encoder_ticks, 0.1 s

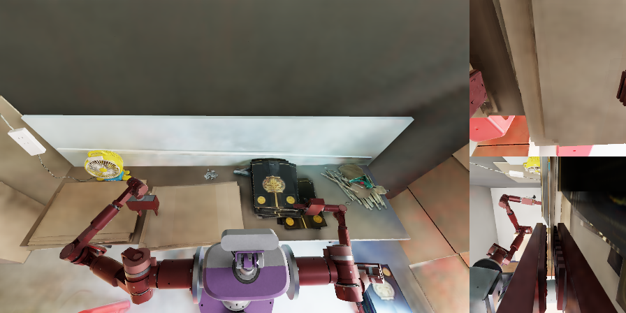R joints 105 -47 -91 -66 128 100 -4, 397 -379 108, 9 99 -5, -1 -5 -100, 4. L joints 35 26 -37 -104 -83 106 -36, 361 553 100, -17 0 -99, 1 -100 0, 91. Camera -93 57 1224, 63 -4 -78, -2 -100 3
3248,1508,1010,1302,3500,3185,2006,4,2445,2349,1628,865,1109,3254,1640,91

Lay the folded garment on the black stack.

3254,1507,1007,1307,3498,3187,2004,0,2445,2349,1628,865,1109,3254,1640,92
